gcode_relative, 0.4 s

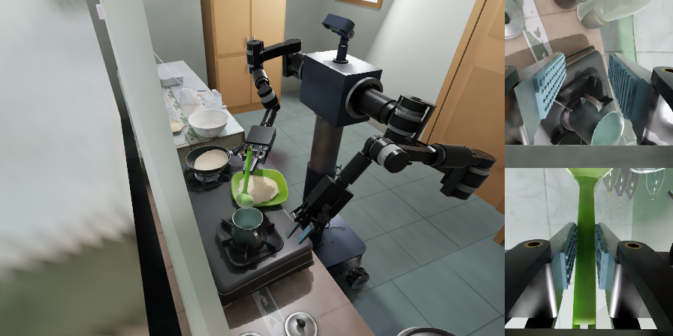R 534 278 448, 62 75 -23, -76 65 4, 15. L 489 539 365, 61 -2 -79, 76 -24 60, 39. Camera 835 1037 1057, -31 -74 -59, -92 38 0

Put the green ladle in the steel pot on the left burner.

T1 G91 G1 X-9.0 Y12.0 Z-4.9 A-0.9 B-2.1 C2.4 S0.2
T2 G91 G1 X0.0 Y0.0 Z0.0 A0.0 B0.0 C0.0 S40.5
